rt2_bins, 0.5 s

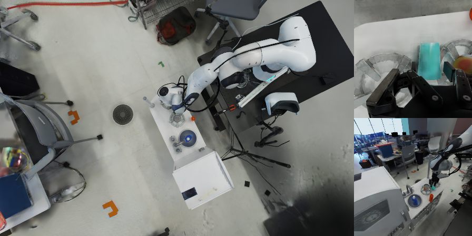R 612 -42 42, -13 26 -96, 12 96 25, 56. Camera 683 155 1511, -3 -8 -100, -92 40 0

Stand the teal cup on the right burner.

0 127 130 122 128 128 128 91
